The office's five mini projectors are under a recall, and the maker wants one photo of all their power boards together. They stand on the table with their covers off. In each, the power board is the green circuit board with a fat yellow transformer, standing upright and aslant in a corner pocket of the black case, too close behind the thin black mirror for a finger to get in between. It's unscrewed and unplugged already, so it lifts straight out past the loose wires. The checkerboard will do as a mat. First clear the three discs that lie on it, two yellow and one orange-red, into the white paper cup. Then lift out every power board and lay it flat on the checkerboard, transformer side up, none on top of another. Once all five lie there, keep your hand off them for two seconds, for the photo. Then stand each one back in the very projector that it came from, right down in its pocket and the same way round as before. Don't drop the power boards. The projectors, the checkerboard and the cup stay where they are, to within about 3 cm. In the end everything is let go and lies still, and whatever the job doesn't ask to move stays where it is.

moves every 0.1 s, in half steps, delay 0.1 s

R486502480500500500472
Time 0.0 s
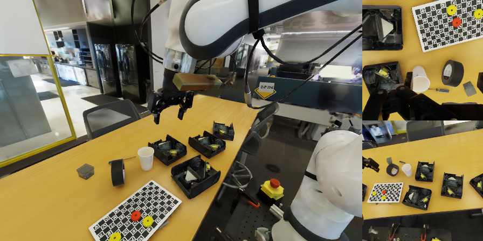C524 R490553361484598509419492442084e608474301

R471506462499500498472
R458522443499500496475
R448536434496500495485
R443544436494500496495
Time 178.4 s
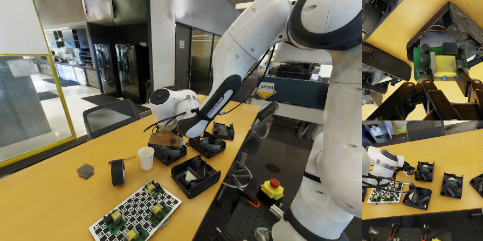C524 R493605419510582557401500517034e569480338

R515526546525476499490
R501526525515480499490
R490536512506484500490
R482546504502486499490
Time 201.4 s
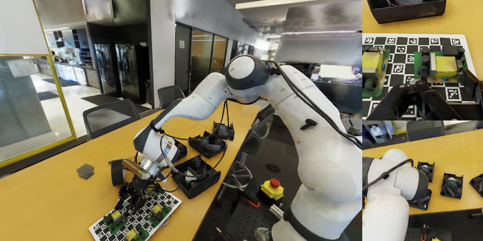C524 R444642341451557435423507564048e555520377

R502498499500500500460
R502498499500500500464
R502498499500500500466
R502498499500500500466
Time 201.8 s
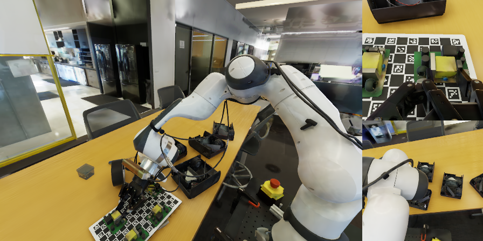C524 R444642341451557435423507564035e555520377

R502498499500500500466
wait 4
R502488499
R500480500
R504444505
R509412512503498497490
R540390534514494491490
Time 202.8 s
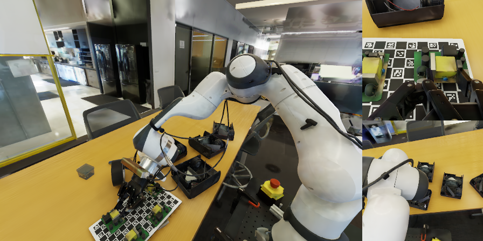C524 R443639341450557435424507564035e556517376

R573380554524488483490
R595400561530484476490
R606422563531484474490
R605444562529484475490
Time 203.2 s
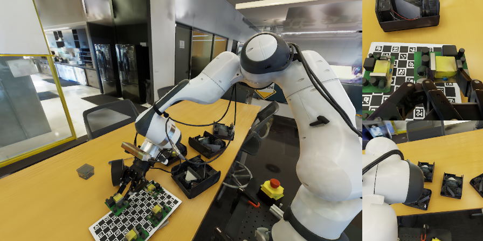C524 R447624349455565438422505562035e561504369

R587464545523488481490
R583472546521488482490
R584474550524486483490
R587472558525486480490
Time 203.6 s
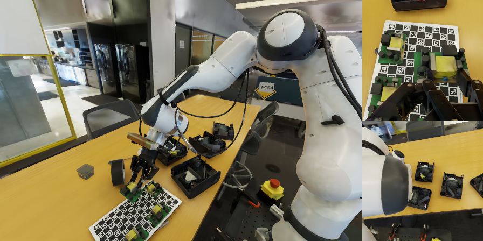C524 R458619356464575445419504559035e566493360

R573472548520488484490
R573470548520488484490
R579472552522488485490
R585472558526488484490
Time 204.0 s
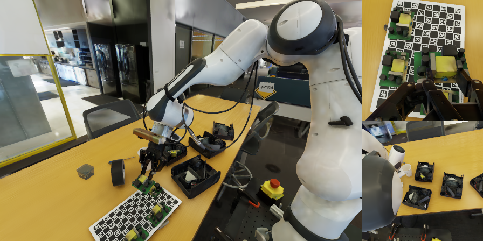C524 R468616364471583451417504555035e569488355

R573474548520490486490
R575474549520488486490
R579474552522488485490
R586474560526486484490
